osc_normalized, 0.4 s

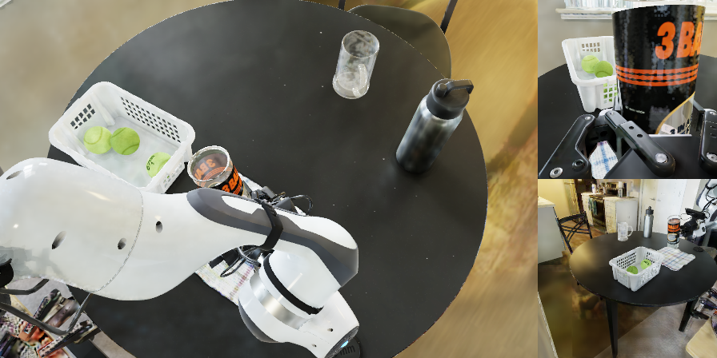R 546 -86 181, 26 92 -29, 96 -26 6, 71. Camera 332 -373 950, 34 29 -89, 64 -76 0

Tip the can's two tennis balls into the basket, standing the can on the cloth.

[0.004, -0.155, -0.259, 0.259, -0.016, -0.059, 0.28]
